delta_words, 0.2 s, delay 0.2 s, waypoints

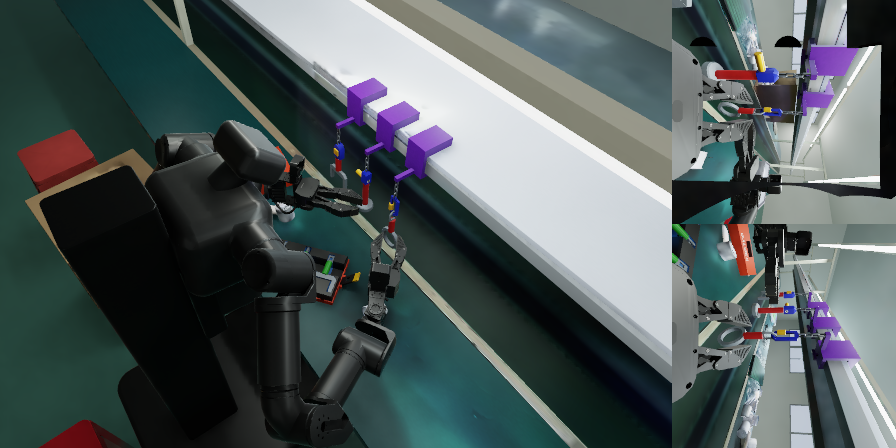R 144 1087 880, 18 1 98, 98 1 -18, 39. L 52 1038 964, 95 1 -32, -32 -2 -95, 32. Camera 1292, 0 76 65, 100 1 0

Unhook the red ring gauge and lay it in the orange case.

R near 1 tipaway 0 close 1 L right 49 up 26 near 9 tipaway 1 cw 1 tipright 1 close 1
